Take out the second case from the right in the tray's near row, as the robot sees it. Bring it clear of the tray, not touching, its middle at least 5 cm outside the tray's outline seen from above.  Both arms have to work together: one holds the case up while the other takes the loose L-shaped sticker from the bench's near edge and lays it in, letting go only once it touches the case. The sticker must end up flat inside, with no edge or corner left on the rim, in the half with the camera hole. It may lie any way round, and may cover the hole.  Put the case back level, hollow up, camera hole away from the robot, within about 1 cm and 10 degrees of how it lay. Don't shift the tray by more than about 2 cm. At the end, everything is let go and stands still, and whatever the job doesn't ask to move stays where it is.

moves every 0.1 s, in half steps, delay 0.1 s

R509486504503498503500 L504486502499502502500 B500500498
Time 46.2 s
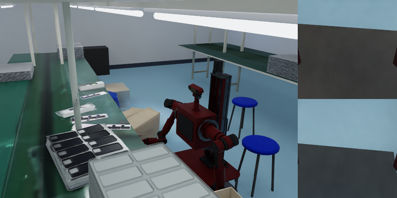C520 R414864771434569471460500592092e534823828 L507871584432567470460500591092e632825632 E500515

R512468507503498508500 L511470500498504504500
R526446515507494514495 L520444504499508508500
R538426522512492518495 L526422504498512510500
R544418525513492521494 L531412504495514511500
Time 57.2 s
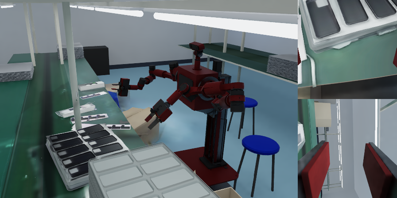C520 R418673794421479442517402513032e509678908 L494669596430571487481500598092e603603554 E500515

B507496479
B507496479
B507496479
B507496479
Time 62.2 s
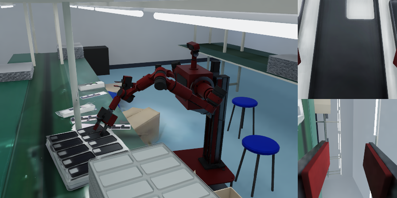C520 R421673815415479451518402511032e523678918 L414700630450579465443500582092e515604631 E500515

L498504500
L498506500
L498506500
L498506502
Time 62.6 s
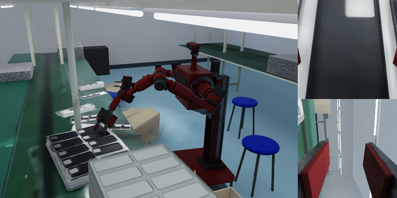C520 R421673815415479451518402511032e523678918 L414701630450579465443500582092e515604631 E500515

L500504502
L500504500
L500506500
L500506500
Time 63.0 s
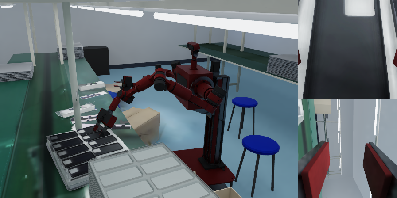C520 R421673815415479451518402511032e523678918 L413702630449579465443500582092e514605631 E500515

hold
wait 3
L500502500
L500502500
L500504500500500500483
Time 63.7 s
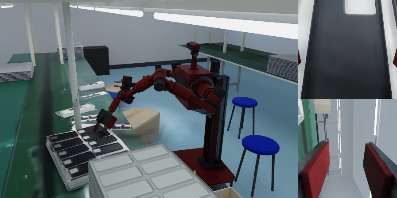C520 R421673815415479451518402511032e523678918 L413703630449579465443500582092e514606631 E500515

L500504502500500500483
L500502500500500500484
L500500500500500500485
L500500500500500500486
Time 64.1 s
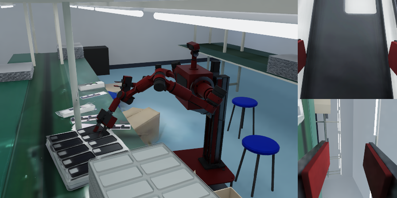C520 R421673815415479451518402511032e523678918 L413703630449579465443500582079e514605631 E500515

L500500500500500500486
L500500500500500500486
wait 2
L500488500
L500478500
L500458500
L500438500
L500440500
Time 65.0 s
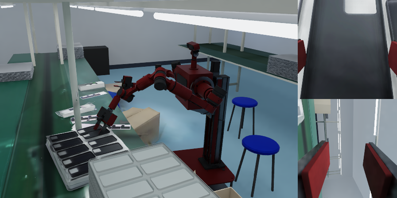C520 R421673815415479451518402511032e523678918 L413696630449579465444500583079e516603631 E500515

L500450500
L498474500
L498492500
hold
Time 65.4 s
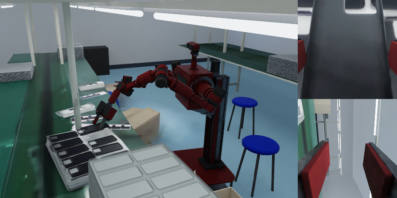C520 R421673815415479451518402511032e523678918 L413689630449579465444500583079e517599629 E500515

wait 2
L504502501498504498490e502498492
L516514503499520494490e508494463
L530524511502542488490e518490426
L544524522503558486490e530492398
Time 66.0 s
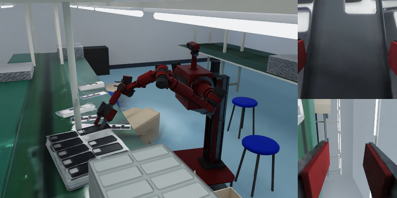C520 R421673815415479451518402511032e523678918 L416693632449582474458503591079e520599621 E500515

L554514536504566491490e539498384
L563502552506574499490e549502375
L567486559507572506490e553506382
L565470559508564512490e554510397
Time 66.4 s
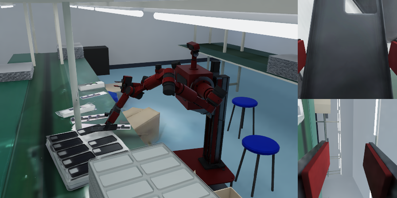C520 R421673815415479451518402511032e524678918 L430694643445583506512501599079e528599599 E500515

L555466550507550514490e547510420
L535474530504530511490e530508453
L511490508501510504490e512504482
L502496502
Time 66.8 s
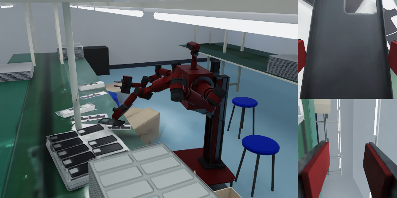C520 R421673815415479451518402511032e523678918 L438689650443579522536500593079e535601586 E500515

hold
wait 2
L500500500e500500500
L502502502498504500490e498504500
L503504503496508499490e497508497
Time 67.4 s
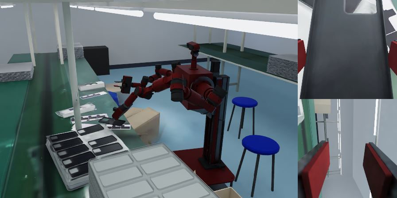C520 R421673815415479451518402511032e523678918 L438689651443579523538501593079e535602586 E500515

L503506505497508497490e495514495
L505508505495512497490e493518494
L509512508495516497490e493520494
L510512510495518495490e493522492
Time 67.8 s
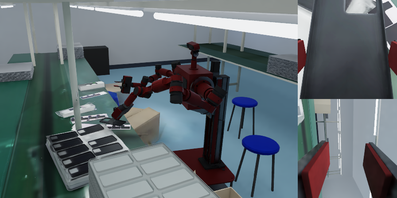C520 R421673815415479451518402511032e523678918 L439691652446581525547504588079e534605585 E500515

L514512513495520495490e491526492
L515512517495522495490e492530490
L519514518495524495490e491530492
L522512521497526493490e494530491
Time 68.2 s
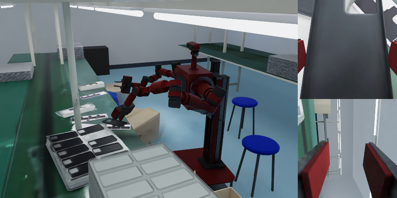C520 R421673815415479451518402511032e523678918 L442693655454584530562506579079e532611583 E500515

L526510524499530494490e494534489
L528510524501532494490e496534489
L530508525503530497490e496532489
L531504527505532497490e496532489
